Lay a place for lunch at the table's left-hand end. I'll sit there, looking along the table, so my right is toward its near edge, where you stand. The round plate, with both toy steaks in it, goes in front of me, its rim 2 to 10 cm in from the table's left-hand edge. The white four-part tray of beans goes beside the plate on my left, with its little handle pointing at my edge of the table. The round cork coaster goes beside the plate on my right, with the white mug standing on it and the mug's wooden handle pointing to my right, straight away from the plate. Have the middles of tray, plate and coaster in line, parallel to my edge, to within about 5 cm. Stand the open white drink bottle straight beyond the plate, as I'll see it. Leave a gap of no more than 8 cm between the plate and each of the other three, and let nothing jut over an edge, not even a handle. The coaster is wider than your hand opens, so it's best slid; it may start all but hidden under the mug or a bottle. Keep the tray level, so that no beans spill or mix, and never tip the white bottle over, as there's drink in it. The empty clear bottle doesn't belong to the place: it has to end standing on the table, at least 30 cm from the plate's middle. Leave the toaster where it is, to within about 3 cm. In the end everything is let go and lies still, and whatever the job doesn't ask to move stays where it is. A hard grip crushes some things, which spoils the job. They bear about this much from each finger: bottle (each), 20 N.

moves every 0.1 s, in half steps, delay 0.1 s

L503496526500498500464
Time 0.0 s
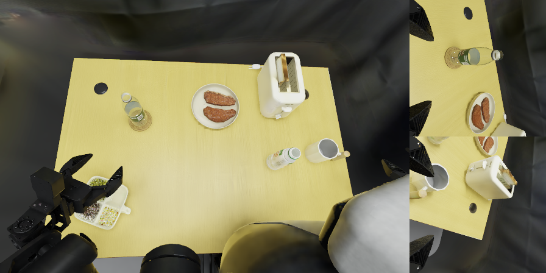C573 R662659283469558575592498539093e630642173 L443664276530560574593497464093e478642169

L506492552502496500464
L511482599504496502469
L514480627504492502486e432518583
L522476641504494502500e431518601
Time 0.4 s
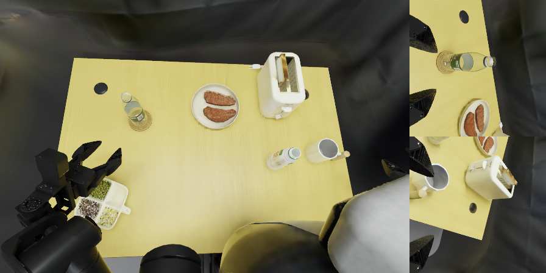C573 R662659283469558575592498539093e630642173 L442663290526559576595498469058e472645177

L522482639504494502500
L519484613
L518490583502498500500
L504496542
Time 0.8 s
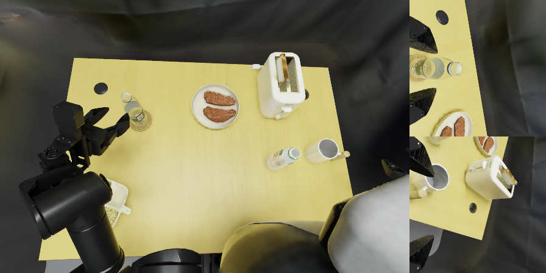C573 R662659283469558575592498539093e630642173 L446660314521558579597500474057e463648195

L505496514
hold
hold
hold
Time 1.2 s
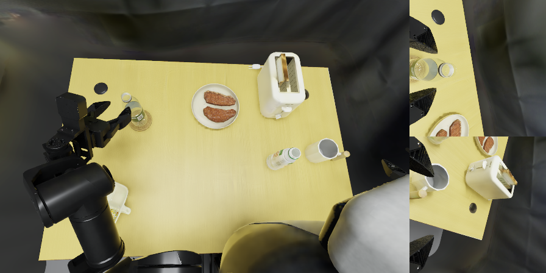C573 R662659283469558575592498539093e630642173 L446659317521558579597500474057e462648200

L503510516
L507522532
L512530543
L514534547
L512528537
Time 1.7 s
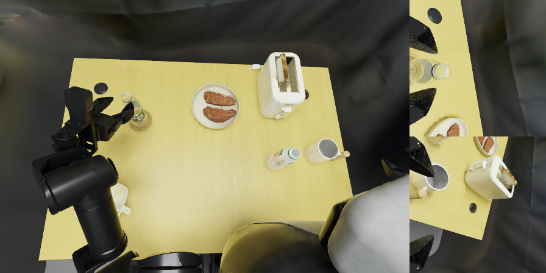C573 R662659283469558575592498539093e630642173 L447664324520558579597500475057e463649203

L511520525
L505510514500500500494
L504506506500500500494
L502502502502500500488
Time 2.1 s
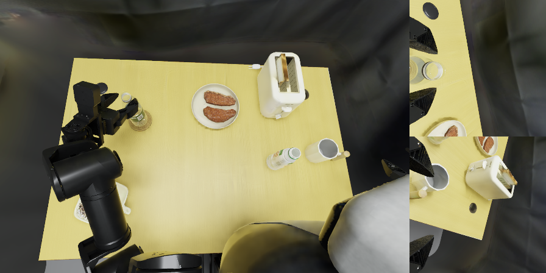C573 R662659283469558575592498539093e630642173 L449667328521558579597500474054e464650206

L500502502502500500488
L500504500500500500488
L498502498498500500488
L498502498500500500488
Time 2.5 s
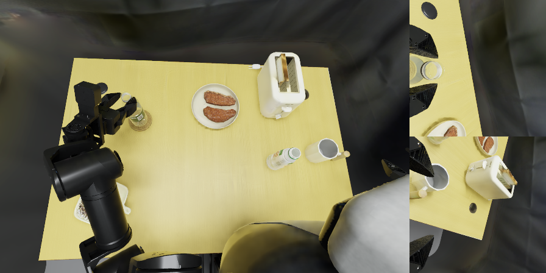C573 R662659283469558575592498539093e630642173 L449667328521558579597500474040e464650206

L500498502500500500488
L502502500500500498488
L502500500500500500488
L500486500500500500488
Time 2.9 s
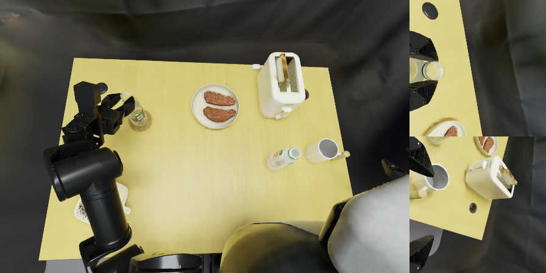C573 R662659283469558575592498539093e630642173 L449667328521558579597500474029e464650206

L500472500500500500494
L500462502502500500494
L500464502502500500494
L500478502500500500504
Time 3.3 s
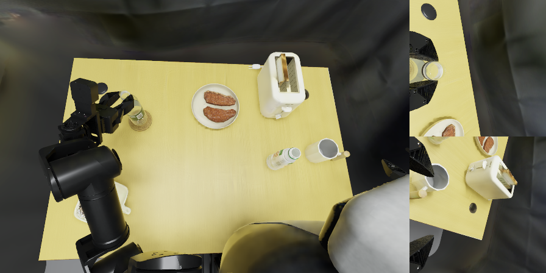C573 R662659283469558575592498539093e630642173 L449663328521558579597500475029e462649208

L498490502
hold
hold
hold
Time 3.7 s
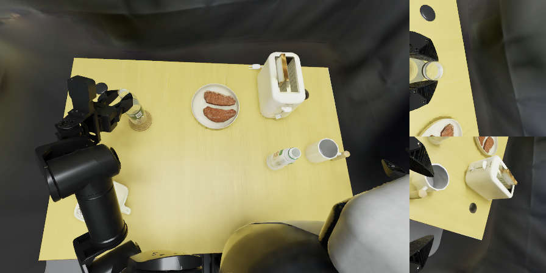C573 R662659283469558575592498539093e630642173 L449661328521558579597500475029e461649209

L507498520
L514500539500502500500
L527500571
L532502594500504502500
L543500610502506500500
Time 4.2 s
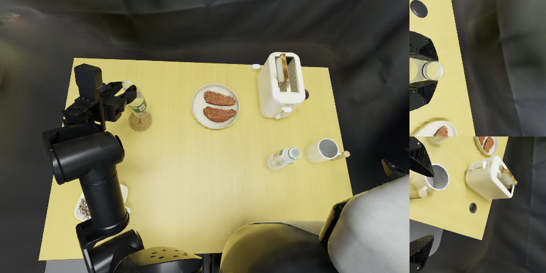C573 R662659283469558575592498539093e630642173 L452661338521558579597500474029e461648218

L543502616
L543504610500504500500
L545504606
L531516575500504500500
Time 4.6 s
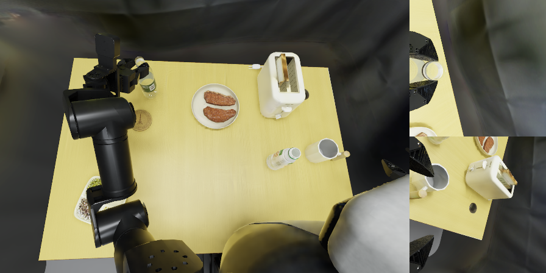C573 R662659283469558575592498539093e630642173 L460662360523558578596500471029e463645235

L524528549
L507536520
L506530506
L500518500500500500528
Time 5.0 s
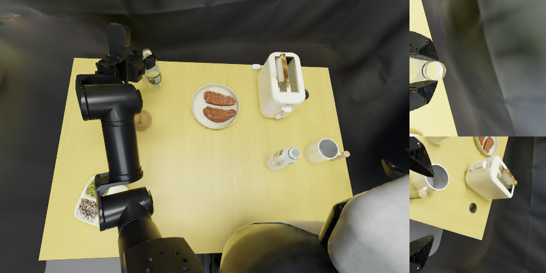C573 R662659283469558575592498539093e630642173 L463667369525558578595500470029e466643242

L500508498500500500528
L500500500500498500522
L500500500500498500508
hold
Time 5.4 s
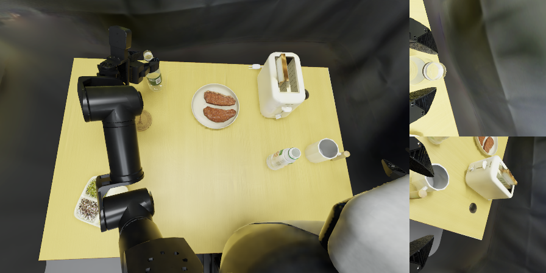C573 R662659283469558575592498539093e630642173 L463668369525558578595500470055e467643241

hold
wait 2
L495486482
L488472461
L479466433494506502500
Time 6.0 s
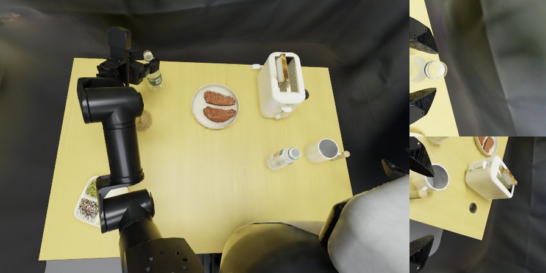C573 R662659283469558575592498539093e630642173 L463667367524558578595500470056e465643240

L474468411486512503500
L471494393471522511500
L473520381459534514500
L476542373455542520500
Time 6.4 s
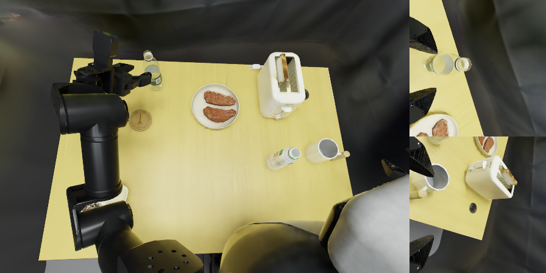C573 R662659283469558575592498539093e630642173 L460664347532569565591497458056e452638233

L472550369455544526500
L476556367459546526500
L476556367463548524500
L476558365469550523500
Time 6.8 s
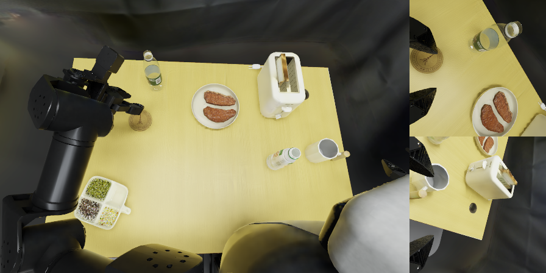C573 R662659283469558575592498539093e630642173 L456673321535589530573494432056e434622224

L476556365473550521500
L478552369479548517500
L478546377483546513500
L480544379485546511500
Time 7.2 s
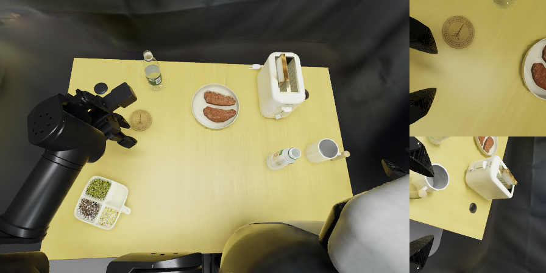C573 R662659283469558575592498539093e630642173 L452683296529596504546490412056e426611212

L479544381488546509500
L480546375488548505500
L480550369490548504500
L480550369490548502500
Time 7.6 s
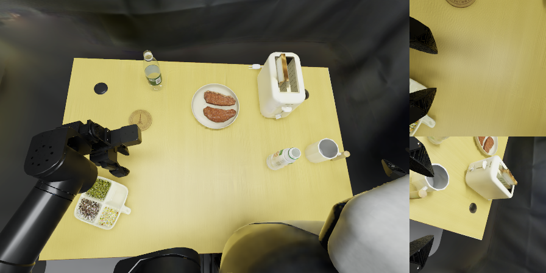C573 R662659283469558575592498539093e630642173 L448692272521597488512485402056e425606198

L482546371490548500500
L481542383490542498500
L483540391490538496500
L486530419494528496500
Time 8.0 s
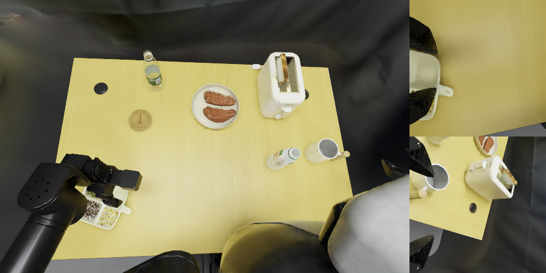C573 R662659283469558575592498539093e630642173 L445701248515596476478480405056e428605185

L489522441494520498500
L493510474498510500500
L496504492
hold
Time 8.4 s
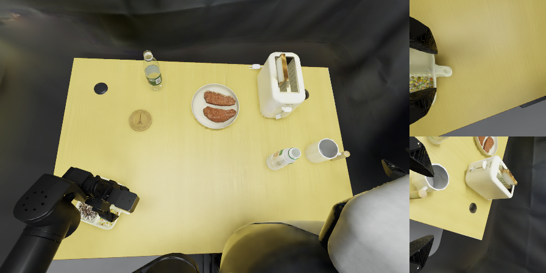C573 R662659283469558575592498539093e630642173 L443705238513595472466478409056e428603181

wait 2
L500516492
L503530486
L507542480
L507546482
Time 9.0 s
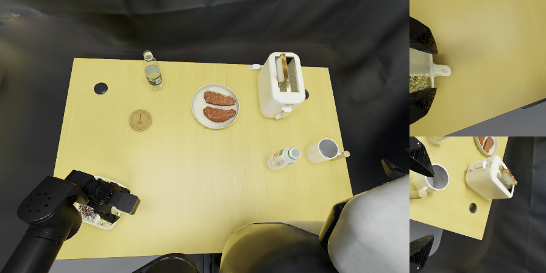C573 R662659283469558575592498539093e630642173 L443709237513595472466478409056e429603181

L505536486
L504524490
L502512498498500500460
L500506498498500500460
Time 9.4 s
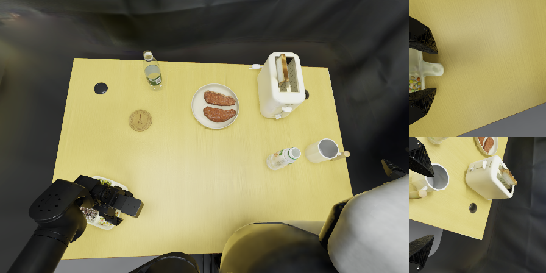C573 R662659283469558575592498539093e630642173 L444715234514595472466478409052e428604182

L498502502500500500460
L500502500500500500472
L500500500500500500477
L500500500500500500477
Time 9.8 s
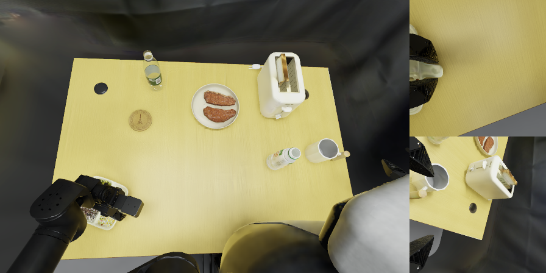C573 R662659283469558575592498539093e630642173 L444716234514595472466478409024e428605183

L500496500500500500477
L500492500
L500494500
hold
hold
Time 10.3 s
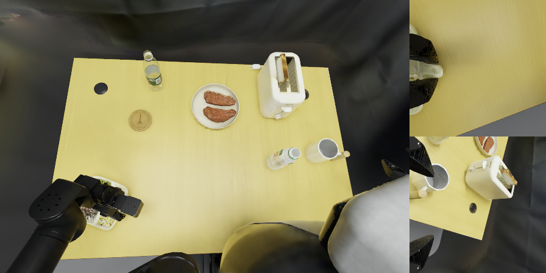C573 R662659283469558575592498539093e630642173 L444715234514595472466478409024e428604183

hold
L498498500500504500490
L496498500500510500490
L490500500500520500490
L486500499500526500490
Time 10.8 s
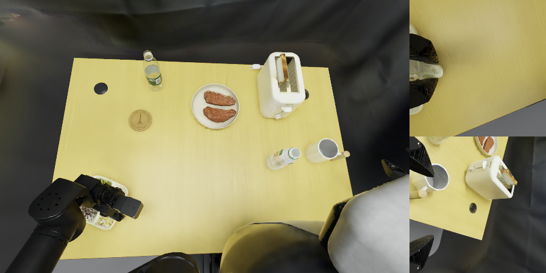C573 R662659283469558575592498539093e630642173 L444715234513595471461478411024e428604184

L480500499500534500490
L476500499500540500490
L470500501500542502490
L468500501500544502490
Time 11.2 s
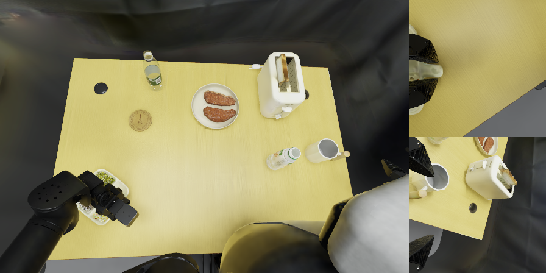C573 R662659283469558575592498539093e630642173 L440715234505595469440478423024e425601190

L468500505498544500490
L466500508498544500490
L461500512500544502490
L463498512500544500490
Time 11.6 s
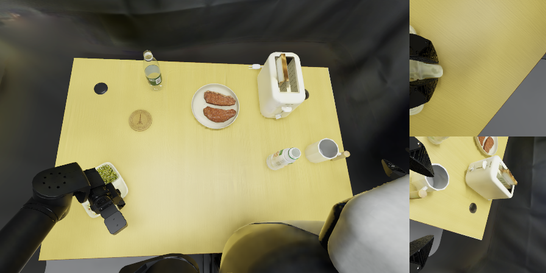C573 R662659283469558575592498539093e630642173 L433715235495595469419478446024e422597199

L463498516500544500490
L459498522500544500490
L459498526500544500490
L457498528500544502490
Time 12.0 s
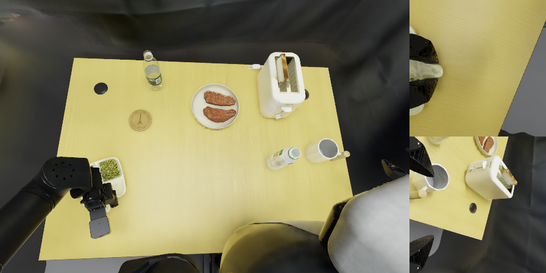C573 R662659283469558575592498539093e630642173 L425715238486595473406478474024e421593207

L458498532498544502490
L458498534498544500490
L456498538500546500490
L458498540500544502490
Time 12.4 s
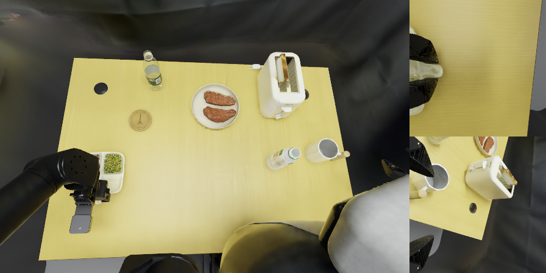C573 R662659283469558575592498539093e630642173 L416715245477595479403478506024e420589216

L462496548498542502490
L462498550498540500490
L459498560500540500490
L457498568500542502490
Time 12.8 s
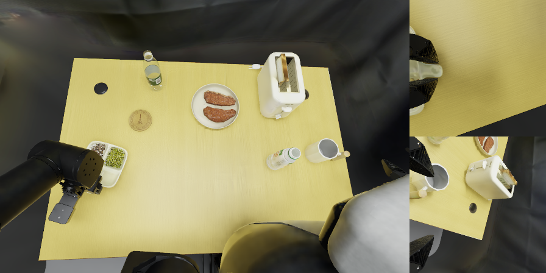C573 R662659283469558575592498539093e630642173 L408715255472595487409478535024e421585225

L456498584500542502490
L456498590498542502490
L454498592498544502490
L456498590498544502490
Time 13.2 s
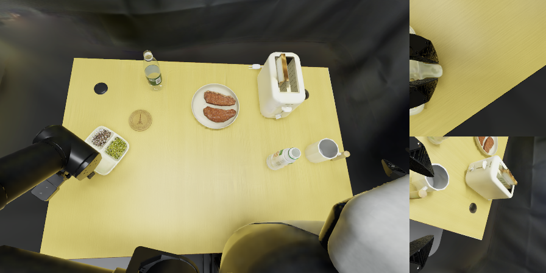C573 R662659283469558575592498539093e630642173 L400715273469595497424478561024e424582236

L460498584498544502490
L462498584500544502490
L464500582500542502490
L466500583498542504490
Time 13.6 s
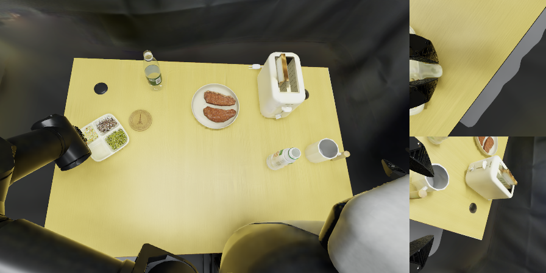C573 R662659283469558575592498539093e630642173 L393715292470595507447478582024e429581245

L470498583498544504490
L474498583500544502490
L477498573500538502490
L481498567500532502490
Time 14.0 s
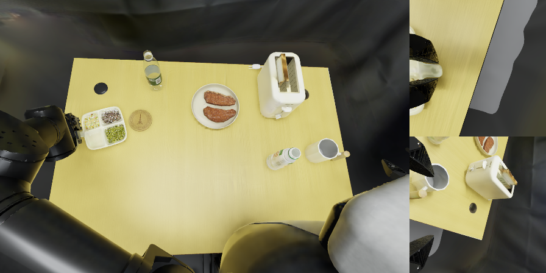C573 R662659283469558575592498539093e630642173 L389715309473595516476478594024e433585252

L485498555500526502490
L488498545500524502490
L491498532500516502490
L493500524500510502490
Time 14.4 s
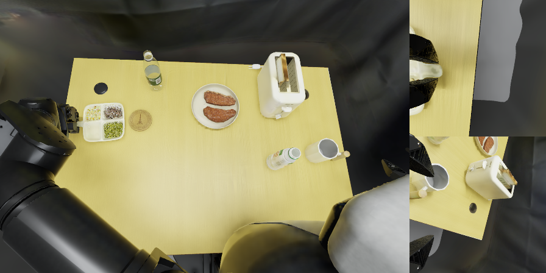C573 R662659283469558575592498539093e630642173 L387715319477595520494478597024e437592256

L495504514500506502490
L498506506
L500504500500500502523
L500500500500500500523
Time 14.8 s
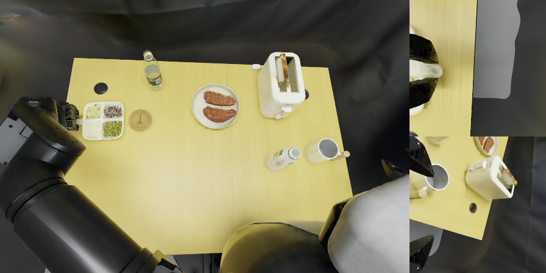C573 R662659283469558575592498539093e630642173 L386716321477595521497477597024e439595257

L500498502500502500521
L498498502500500502508
hold
hold
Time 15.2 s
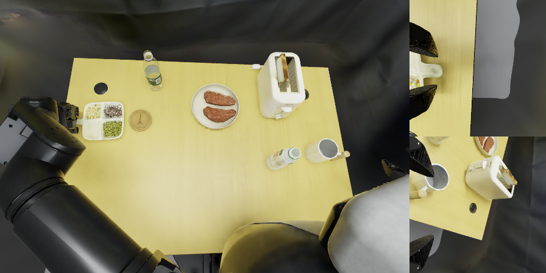C573 R662659283469558575592498539093e630642173 L386716321476595521497478597046e438595257

hold
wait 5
L506476492
L513450489
L536446494498488496500
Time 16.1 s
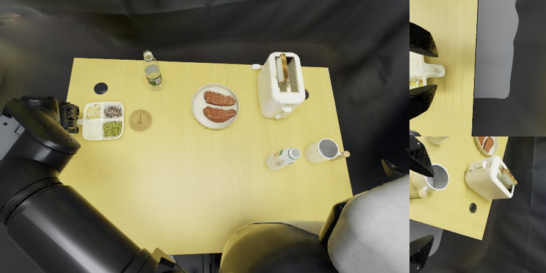C573 R662659283469558575592498539093e630642173 L387713321476595521498478597046e438591257

L560454499496478494500
L601482515492462492540
L625502526490448490540
L650518539491446486538
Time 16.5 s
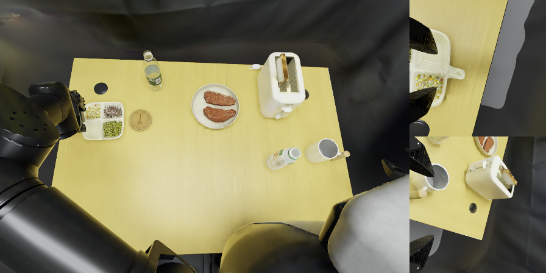C573 R662659283469558575592498539093e630642173 L400706321475596511473482595064e439580260

L648524537493442484520
L648526537497442480508
L647524535499440478500
L631520532501444480500
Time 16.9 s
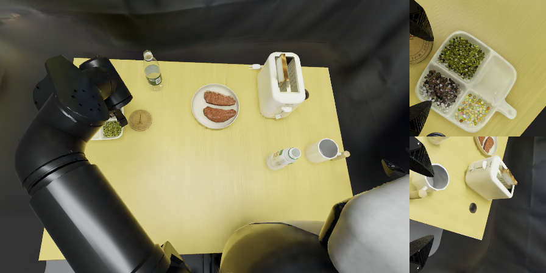C573 R662659283469558575592498539093e630642173 L429710327486599498433492574093e453585271

L617520531505450482500
L583514520505464486500
L557510513504476490500
L526504507502488496500
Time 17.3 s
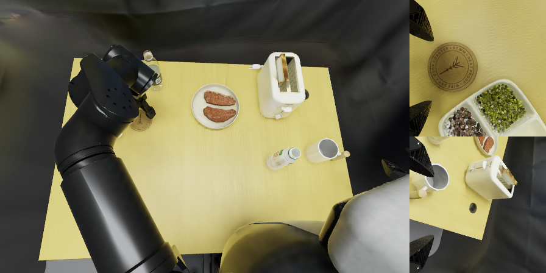C573 R662659283469558575592498539093e630642173 L450713332498600498413499549093e461592276

L510502502
hold
hold
hold
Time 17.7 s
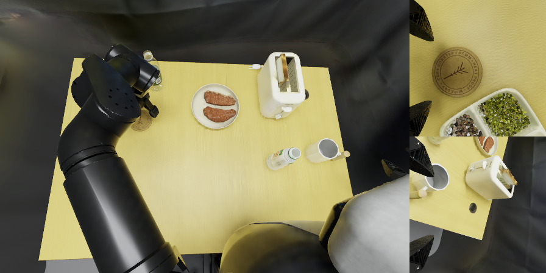C573 R662659283469558575592498539093e630642173 L452714333499600498411500547093e463593276

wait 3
L500518504
L500536508
L500546506
L496544504
L494530498
